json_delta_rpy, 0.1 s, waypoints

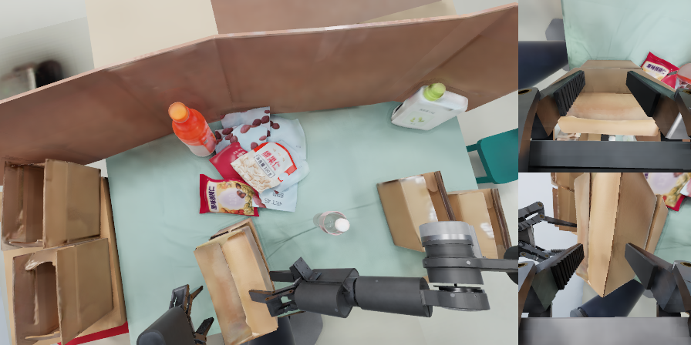R 360 -60 301, 4 72 -70, 17 -69 -70, 60. L 350 79 281, 0 -14 -99, 100 9 -1, 61. Camera 526 -94 868, 11 -4 -99, -27 -96 0

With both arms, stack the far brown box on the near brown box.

{"right": {"position": {"x": 2.0, "y": -8.8, "z": 9.7}, "rotation": {"roll": -1.2, "pitch": 0.1, "yaw": 0.0}, "grip": 0.86}, "left": {"position": {"x": 0.5, "y": 5.1, "z": 10.7}, "rotation": {"roll": 1.2, "pitch": -0.4, "yaw": 0.7}, "grip": 0.85}}
